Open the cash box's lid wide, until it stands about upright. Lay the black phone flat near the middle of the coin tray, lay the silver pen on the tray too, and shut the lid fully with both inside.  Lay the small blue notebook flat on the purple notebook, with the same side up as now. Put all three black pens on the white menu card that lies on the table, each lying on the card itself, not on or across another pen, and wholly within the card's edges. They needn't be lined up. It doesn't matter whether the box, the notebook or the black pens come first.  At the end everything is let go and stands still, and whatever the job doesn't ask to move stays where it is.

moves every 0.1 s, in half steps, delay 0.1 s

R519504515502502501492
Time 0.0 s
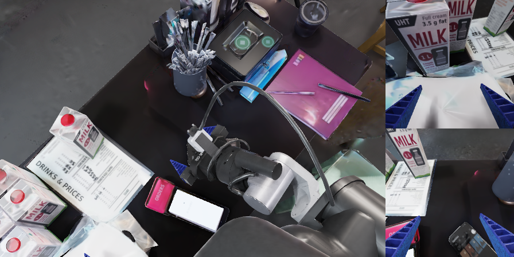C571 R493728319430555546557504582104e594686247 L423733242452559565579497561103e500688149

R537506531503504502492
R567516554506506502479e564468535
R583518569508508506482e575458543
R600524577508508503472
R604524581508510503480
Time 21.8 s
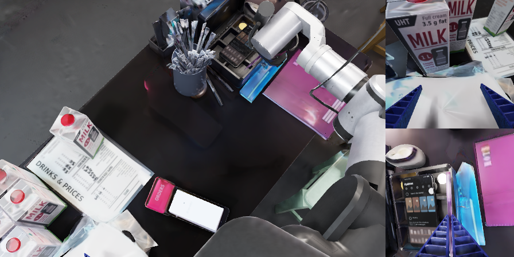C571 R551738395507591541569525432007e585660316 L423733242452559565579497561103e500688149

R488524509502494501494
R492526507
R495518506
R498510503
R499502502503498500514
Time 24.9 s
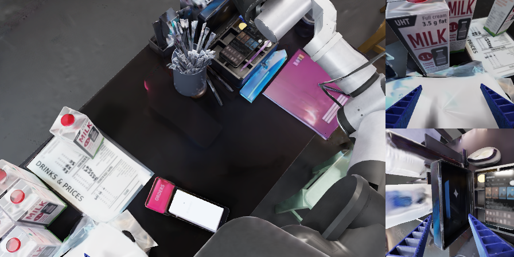C571 R528704413479572566557564448065e585657317 L423733242452559565579497561103e500688149

R453526537
R456536537
R472538524
R485534513
R508520493500502500494
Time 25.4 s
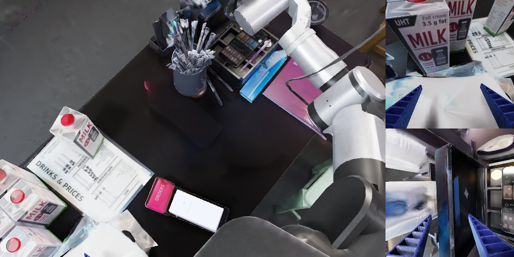C571 R519711420479572566556564448065e576659319 L423733242452559565579497561103e500688149

R524508476500500500494
R540500468502500501489
R544500463502500504492
R550508455505500506492
R552514452510500510495
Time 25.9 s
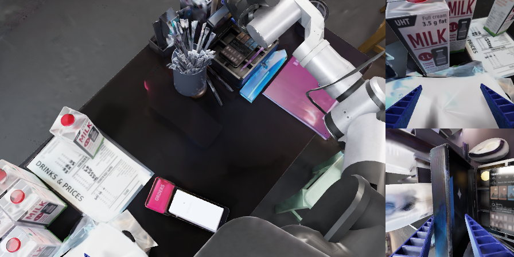C571 R528712412476569568554568450052e587663311 L423733242452559565579497561103e500688149

R556522447517500518500
R557526446522500524500
R559548447523500526500
R554558453525502527500
R547566458522502524500
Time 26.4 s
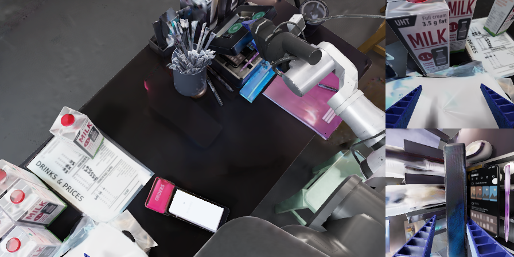C571 R540720400463547580537587466049e603672292 L423733242452559565579497561103e500688149

R543568465518502522500
R530558475512502514500
R523552480505500506500
R517536485506500505500
R518534483
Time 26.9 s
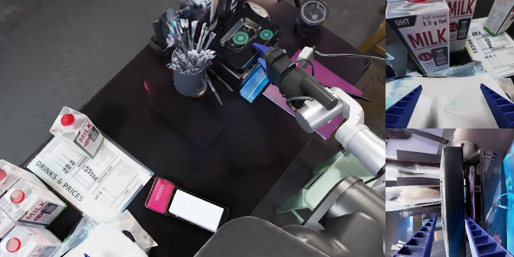C571 R548732394458532585525594477049e606675282 L423733242452559565579497561103e500688149

R523520477
R528506474
R528500474
R526500477
R514500488
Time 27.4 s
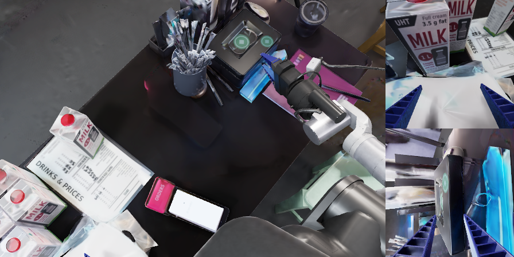C571 R554735388458532585525594477049e608674279 L423733242452559565579497561103e500688149

R505500496
hold
hold
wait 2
R497502488492498494500
R496502476484496488500
